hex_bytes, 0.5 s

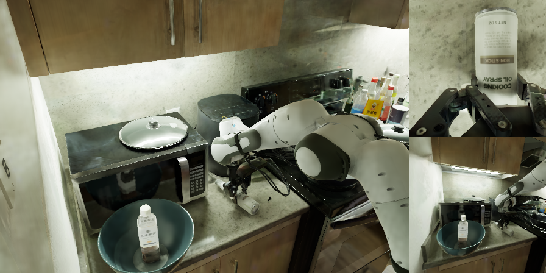R 147 802 881, 16 97 -19, -77 0 -64, 54. Camera 827, 0 50 87, 100 0 0

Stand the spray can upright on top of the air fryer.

9527C03377FA4E987DD84
